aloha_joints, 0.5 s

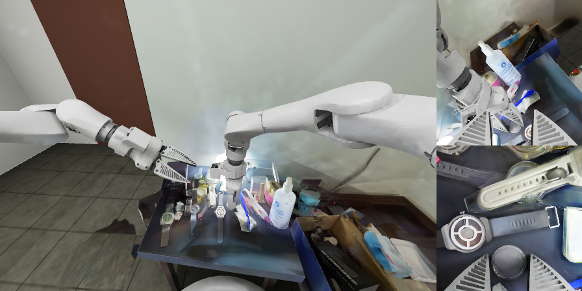R joints 44 -12 -116 -77 68 -63 29, 509 -34 15, 0 0 -100, 97 -24 0, 46. L joints -74 76 144 -100 -42 -37 -54, 438 122 262, 0 -82 -57, -82 33 -47, 50. Base. Camera 42 26 618, 84 0 -54, 0 -100 0
[-1.296, 1.330, 2.513, -1.745, -0.728, -0.648, -0.950, 0.42, 0.772, -0.203, -2.019, -1.339, 1.192, -1.100, 0.508, 0.38, 0.000, 0.000, 0.000]

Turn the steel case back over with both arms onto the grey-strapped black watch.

[-1.296, 1.330, 2.513, -1.745, -0.728, -0.648, -0.950, 0.43, 0.782, -0.204, -2.028, -1.343, 1.200, -1.093, 0.507, 0.27, 0.000, 0.000, 0.000]
